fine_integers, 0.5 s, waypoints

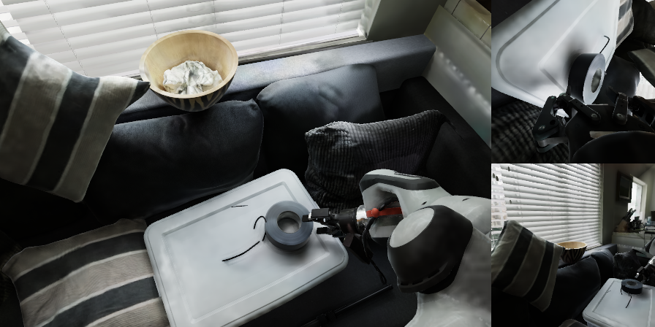R 433 -300 211, 40 66 -64, 34 54 77, 83. Camera 137 4 1179, 51 -16 -85, -31 -95 0
43298,-30020,21096,7345,25514,12062,8340

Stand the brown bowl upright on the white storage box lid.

41801,-30683,20871,7411,25848,12015,8257
